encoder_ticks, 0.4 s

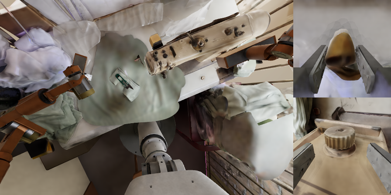R joints 144 -60 -126 -110 46 124 -143, 431 -362 153, 28 -26 -92, -32 88 -35, 53. L joints 59 80 -42 -102 -22 118 43, 388 363 38, 11 34 -93, -95 31 0, 27. Camera 276 73 680, -4 -7 -100, -6 -100 8
3685,1368,614,798,2575,3461,417,53,2724,2955,1573,884,1799,3390,2537,27

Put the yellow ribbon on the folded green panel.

3685,1368,614,798,2575,3461,417,52,2718,2959,1569,877,1791,3405,2522,16
